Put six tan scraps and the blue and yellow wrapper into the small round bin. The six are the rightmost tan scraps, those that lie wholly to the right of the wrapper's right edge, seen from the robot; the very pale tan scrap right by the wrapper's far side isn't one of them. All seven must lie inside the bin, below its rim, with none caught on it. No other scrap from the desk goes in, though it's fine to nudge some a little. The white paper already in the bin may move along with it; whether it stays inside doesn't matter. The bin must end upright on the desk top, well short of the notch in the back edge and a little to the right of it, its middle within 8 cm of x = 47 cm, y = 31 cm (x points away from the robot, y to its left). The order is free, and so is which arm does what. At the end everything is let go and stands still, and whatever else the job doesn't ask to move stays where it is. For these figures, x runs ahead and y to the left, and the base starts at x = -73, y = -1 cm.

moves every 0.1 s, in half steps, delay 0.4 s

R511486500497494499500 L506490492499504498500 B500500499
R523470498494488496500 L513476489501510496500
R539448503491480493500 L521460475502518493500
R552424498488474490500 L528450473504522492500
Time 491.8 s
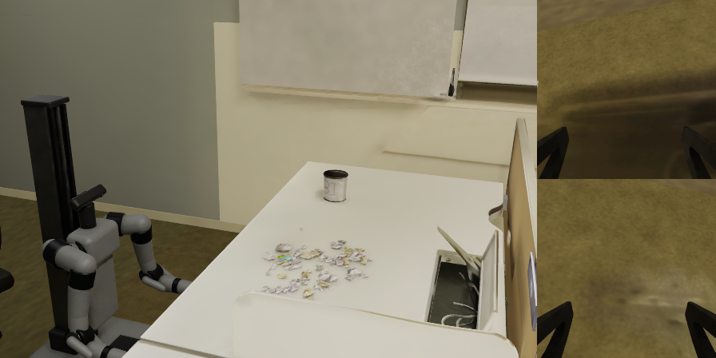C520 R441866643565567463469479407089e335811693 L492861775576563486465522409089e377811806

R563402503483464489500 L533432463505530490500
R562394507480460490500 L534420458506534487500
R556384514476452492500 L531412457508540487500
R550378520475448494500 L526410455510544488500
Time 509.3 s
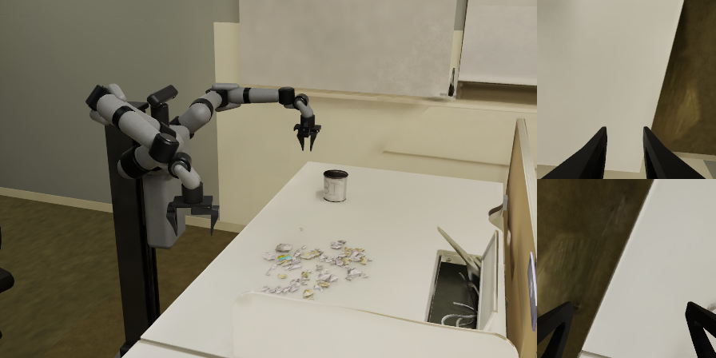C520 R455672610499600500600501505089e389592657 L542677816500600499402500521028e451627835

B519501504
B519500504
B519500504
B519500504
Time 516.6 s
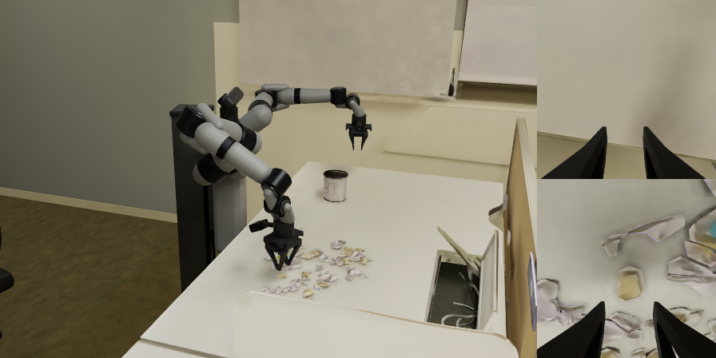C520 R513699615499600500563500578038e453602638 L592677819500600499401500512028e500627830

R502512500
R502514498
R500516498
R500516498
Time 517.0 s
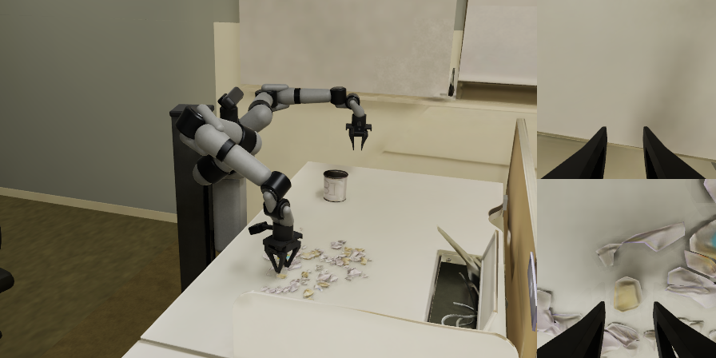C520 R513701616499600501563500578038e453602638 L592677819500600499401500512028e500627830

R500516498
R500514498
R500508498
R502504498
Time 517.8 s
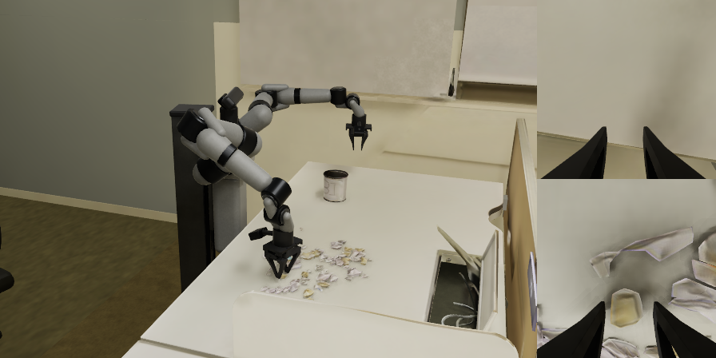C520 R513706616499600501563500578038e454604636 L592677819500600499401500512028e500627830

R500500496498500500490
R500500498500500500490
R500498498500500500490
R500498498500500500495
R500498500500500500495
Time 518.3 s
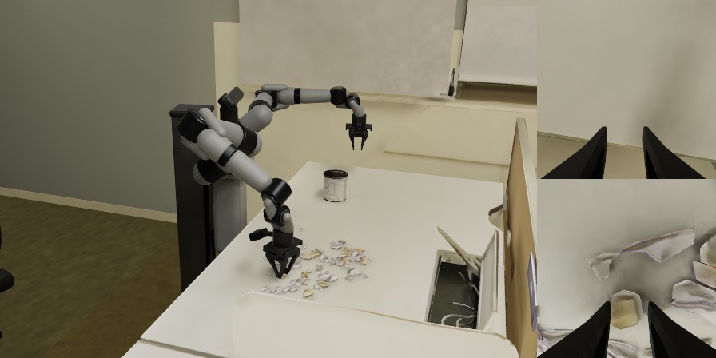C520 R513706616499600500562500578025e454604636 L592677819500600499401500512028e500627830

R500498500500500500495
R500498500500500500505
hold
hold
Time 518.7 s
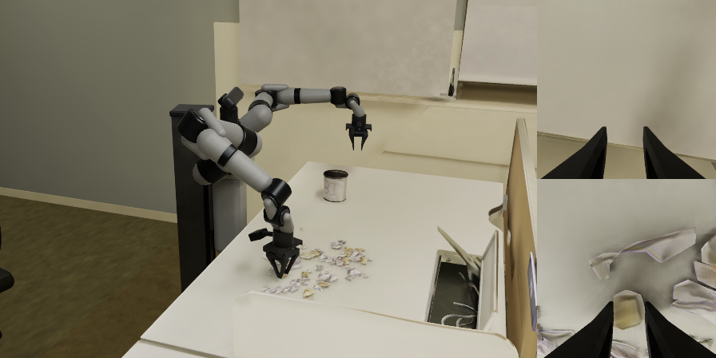C520 R513706616499600500562500578024e454604637 L592677819500600499401500512028e500627830

R500476500
R500454498
R511418521
R519394540
R530398577
R530416597
R536438614
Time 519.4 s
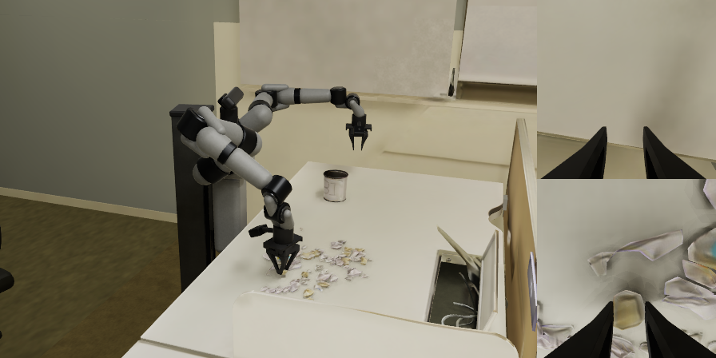C520 R513702617499600502562499578024e453602638 L592677819500600499401500512028e500627830

R540450614496504500500
R539466620
R539476624498506500500
R540488626500506500500e510586416
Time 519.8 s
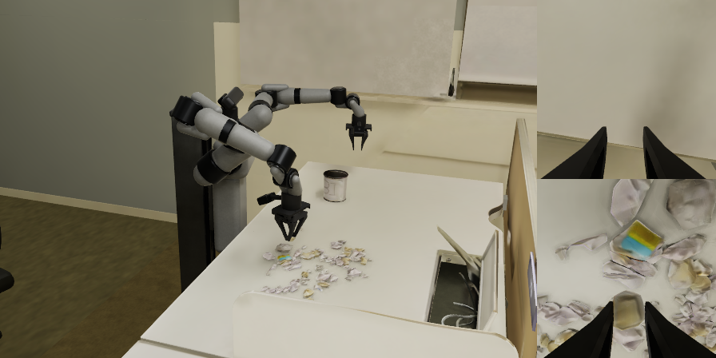C520 R520684635500600502562499579024e450595644 L592677819500600499401500512028e500627830

R543490638502502500500
R553486651502498498500e587602419
R560476658499496494500e627572450
R553478651500496496500
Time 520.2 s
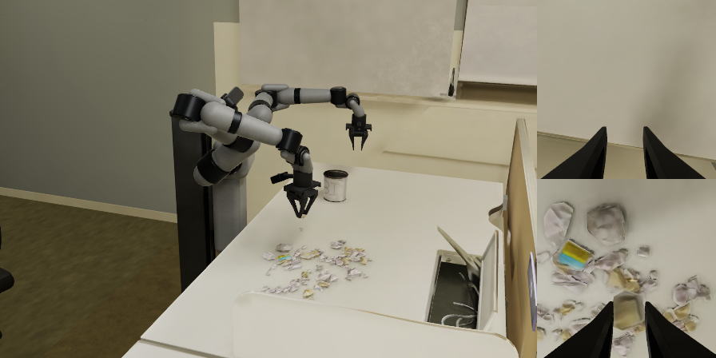C520 R528678660499600500567501574024e453599641 L592677820500600499401500512028e500627830

R545486640498498500500
R541490640500500500500
R543490642e648514559
R539490640500500500500e633490585
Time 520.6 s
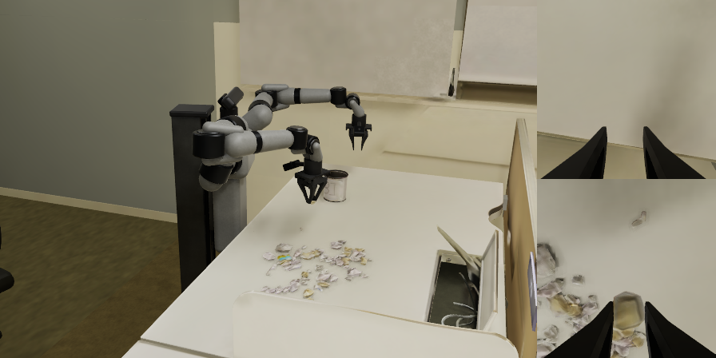C520 R538677685499600501570500572024e467615630 L592677820500600499401500512028e500627830

R545482640
R544482644500500496500
R535494639498502502500e591478622
R532494633e568468625
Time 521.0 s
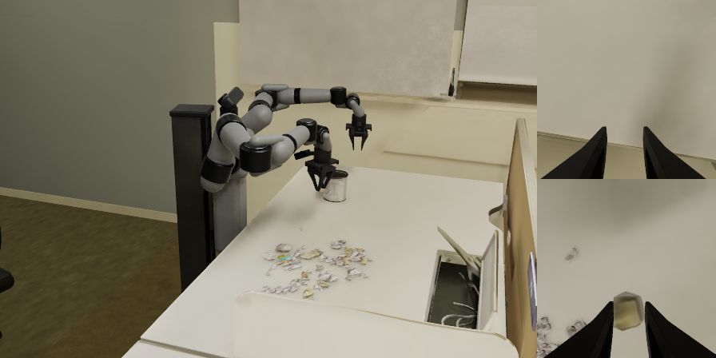C520 R548677714497600500573502569024e500623638 L592677820500600499401500512028e500627830

R534486629500500498500
R525490608500502498500
R519494588
R513494561e504468570
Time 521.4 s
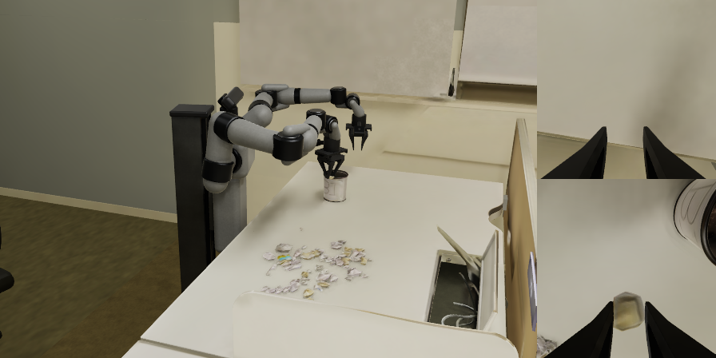C520 R558675741498600500574501567024e519622658 L592677820500600499401500512028e500627830

R507496541e492460553
R501494522
R499494510
R496498500
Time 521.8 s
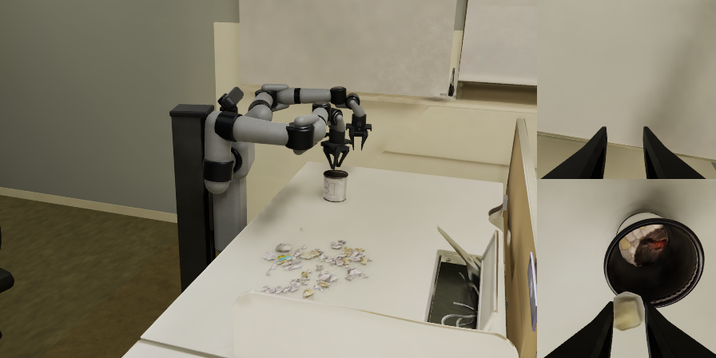C520 R563674759499600501576500565024e526619675 L592677820500600499401500512028e500627830

R496498500
hold
hold
hold
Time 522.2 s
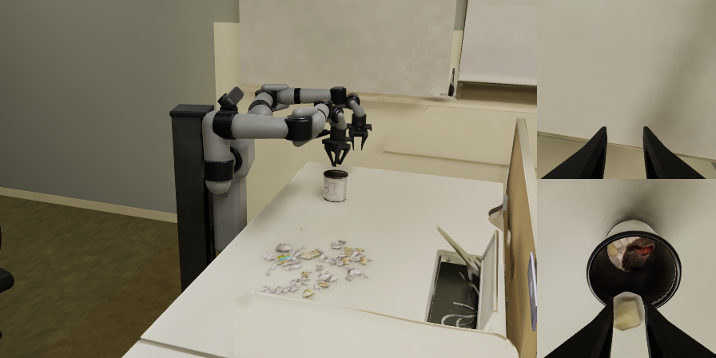C520 R564674761499600500575500566024e525616680 L592677820500600499401500512028e500627830

R500518504
R505538507
R505560509
R505568507e508516515
R502562504e506512513
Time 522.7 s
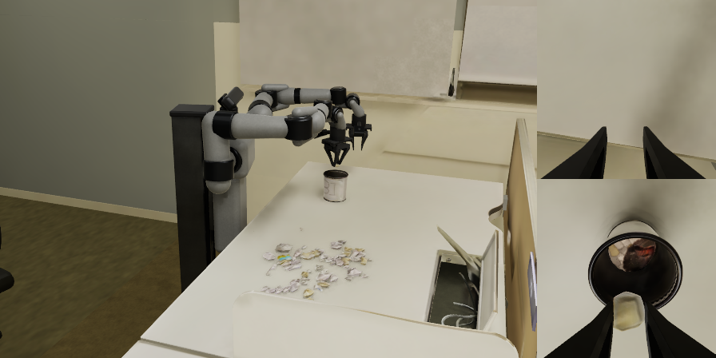C520 R564674761500600500575500566024e525617681 L592677820500600499401500512028e500627830

R500548502
R501528506
R500524502
R502512500
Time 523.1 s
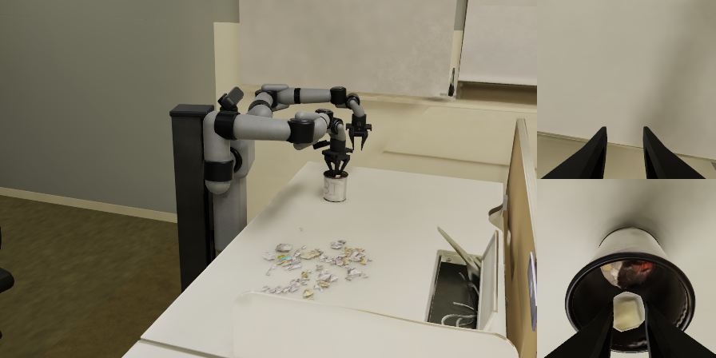C520 R565686762499600499575501566024e527619683 L592677820500600499401500512028e500627830

R504502500
R504500500
hold
hold
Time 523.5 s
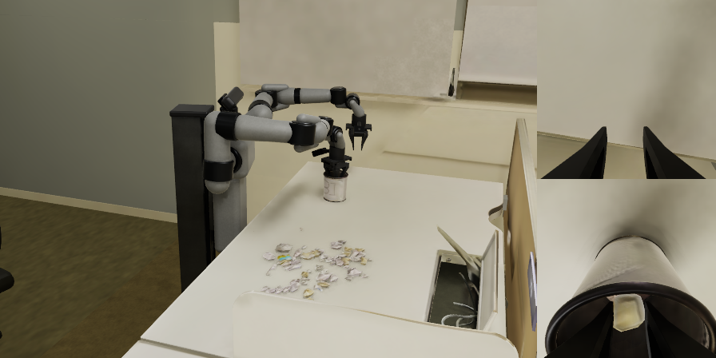C520 R564692763499600500575501566024e527621684 L592677820500600499401500512028e500627830

hold
hold
hold
R500498500500502500514
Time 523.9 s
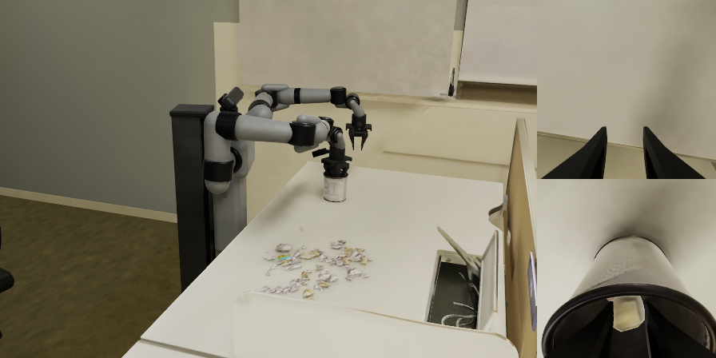C520 R564693763499600500575501566024e527622684 L592677820500600499401500512028e500627830

R500498500500502500506
hold
hold
hold
hold
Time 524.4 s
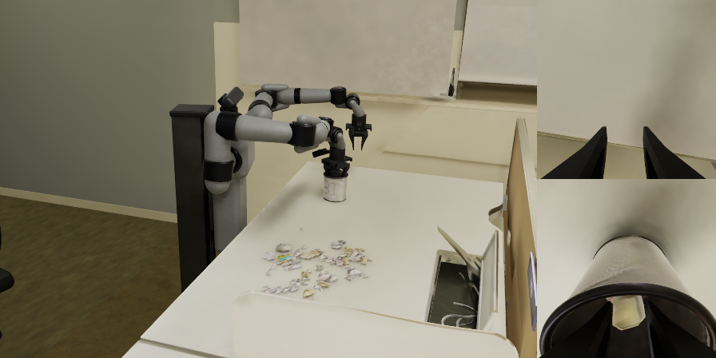C520 R565693763499600500575501566033e527622684 L592677820500600499401500512028e500627830

hold
R500478500
R500456500
R499416494
R498390486
R488410437498510500500
R477446392498520500500e444440416
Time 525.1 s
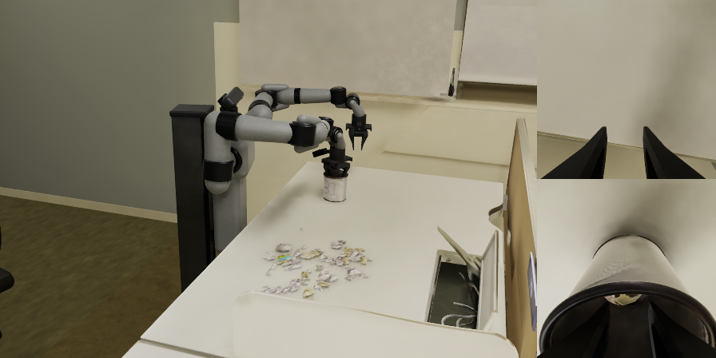C520 R565690763499600500575500566030e526620683 L592677820500600499401500512028e500627830

R473482360496526502500e433452399
R481496357498528498500
R477500362500526498500
R472504364500526500500
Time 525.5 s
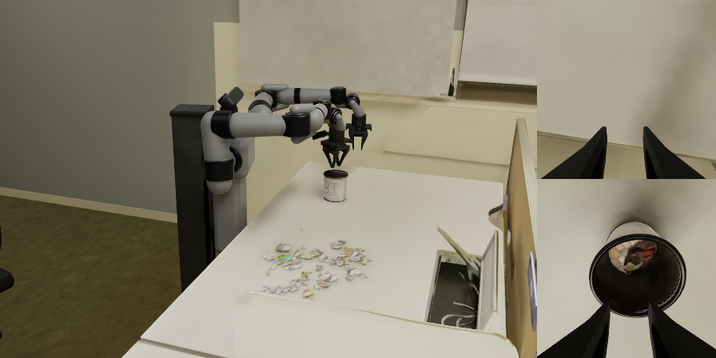C520 R560674755498600501578501563030e520612675 L592677820500600499401500512028e500627830

R473502362500526498500
R472504362500526498500
R472502362500526500505
R470502367500526500505
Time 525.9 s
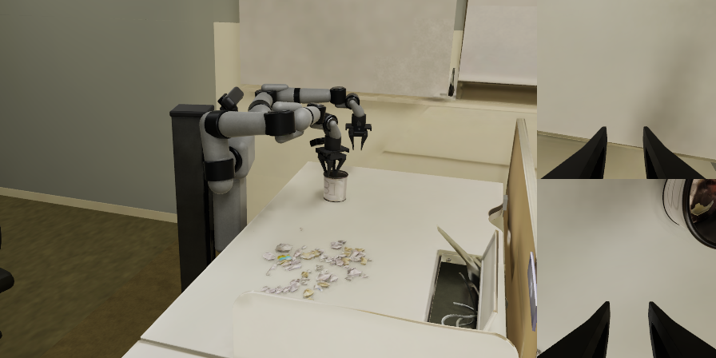C520 R556675731498600500587501550030e509607659 L592677820500600499401500512028e500627830

R470502367500526498500
R470502367500524498500
R470500367500524498500
R468502367500524500500
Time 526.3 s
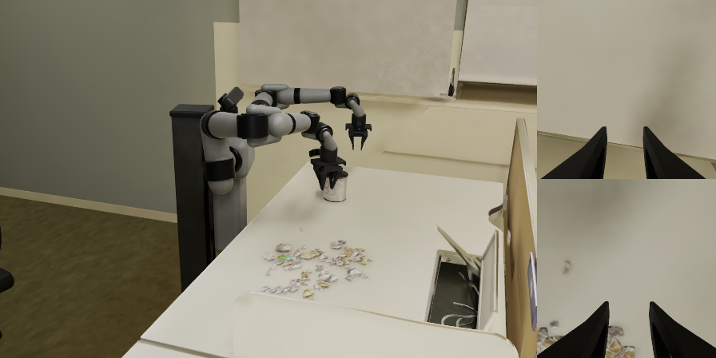C520 R549677701498600500595502532034e487606643 L592677820500600499401500512028e500627830

R464504367500524500500
R464506365500524500500
R464510363500526500500
R462518368500526502500
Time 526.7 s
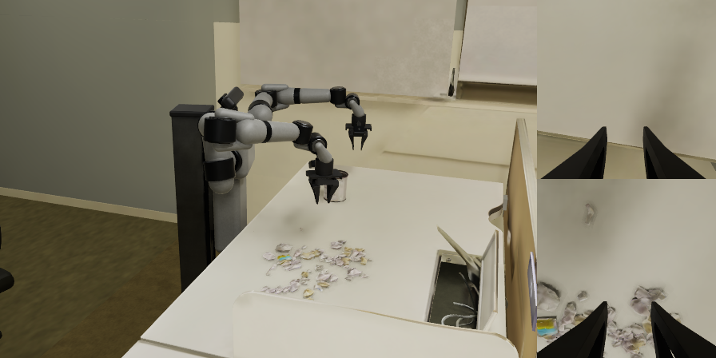C520 R543679676499600500599501517034e466607637 L592677820500600499401500512028e500627830

R463534372500520502500
R463544376500512502500
R465552389500506502500
R470554401
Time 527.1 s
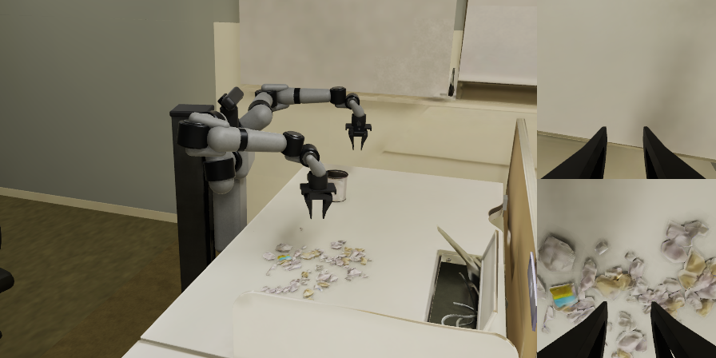C520 R538680653501600500600499503034e451609636 L592677820500600499401500512028e500627830

R475550422
R479544438
R485530459
R487522471
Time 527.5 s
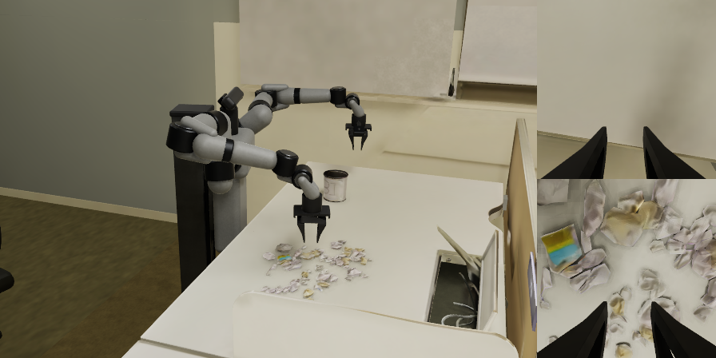C520 R533689630500600500600500496034e446611637 L592677820500600499401500512028e500627830

R492510487
R495504493
R496500498
R496500498
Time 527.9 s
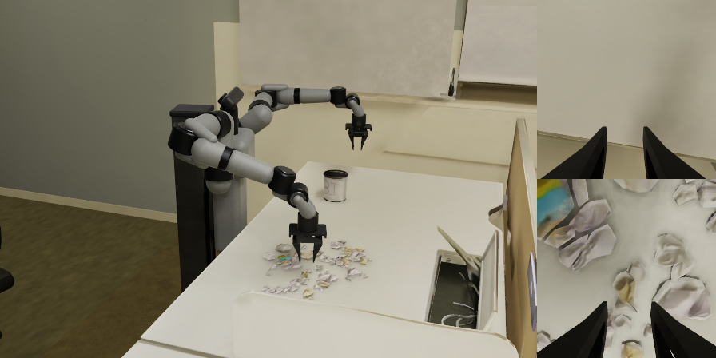C520 R529697618500600500600500495034e447612636 L592677820500600499401500512028e500627830

R496500498
R496500498
hold
hold
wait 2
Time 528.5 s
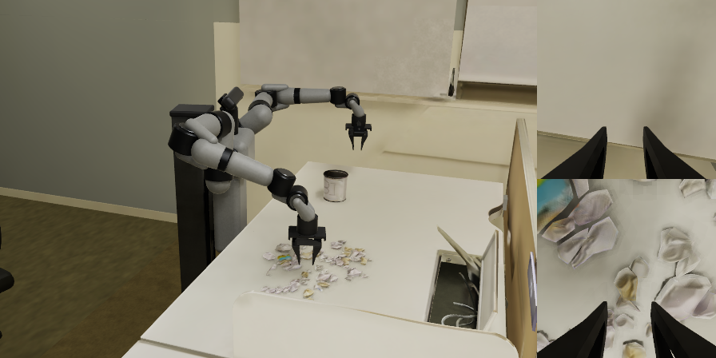C520 R529698618499600500600501495034e447612636 L592677820500600499401500512028e500627830

R498506498
R496512497
R496518497
R498520498
R500512500
R500512500
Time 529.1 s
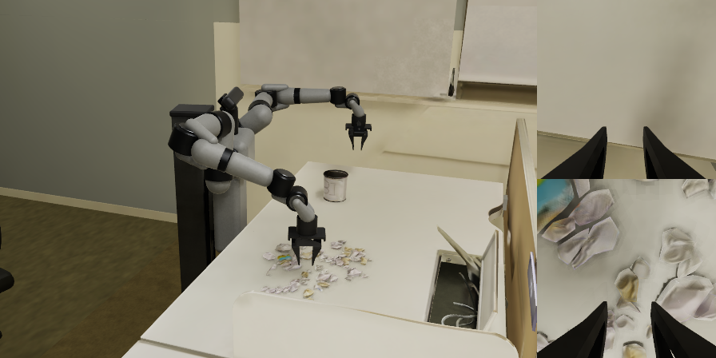C520 R529699617499600500600501495034e448612635 L592677820500600499401500512028e500627830

R504510500
R502514502
R502514504
R502514502
